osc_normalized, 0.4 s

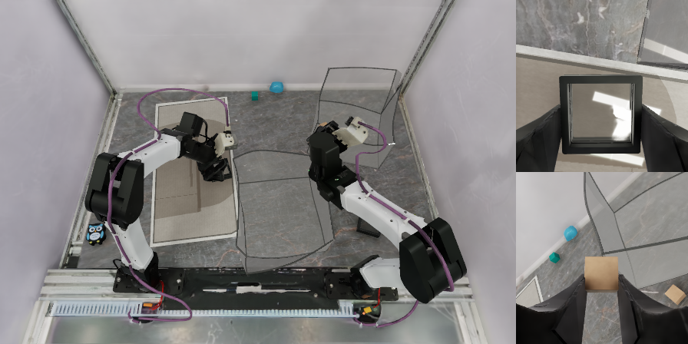R 387 -192 222, 93 -30 -20, -36 -77 -53, 29. L 353 128 51, 15 -62 -77, -95 -31 7, 69. Camera -167 -24 966, 49 2 -87, 3 -100 -1

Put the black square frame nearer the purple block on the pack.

[0.258, 0.103, -0.019, -0.069, 0.094, 0.021, 1.00, -0.247, 0.161, 0.021, -0.003, 0.007, -0.071, 0.36]
